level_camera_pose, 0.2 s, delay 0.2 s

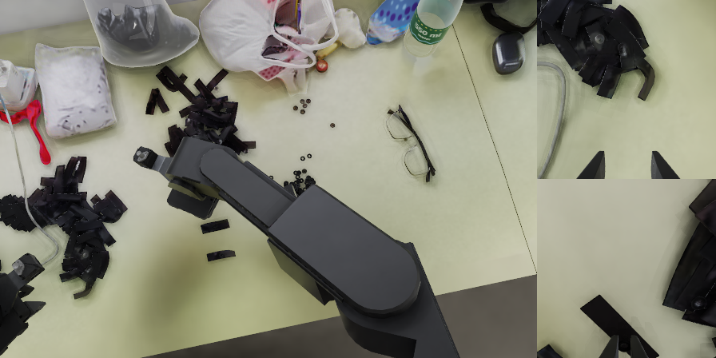R -102 903 227, -1 100 1, 39 0 92, 7. L -341 831 51, 27 93 25, 66 1 -75, 26. Camera 926, 0 96 27, 100 0 0
R474726307499600501539500592007 L415708263527593525566501425026

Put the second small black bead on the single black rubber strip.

R475728306500600500539500592003
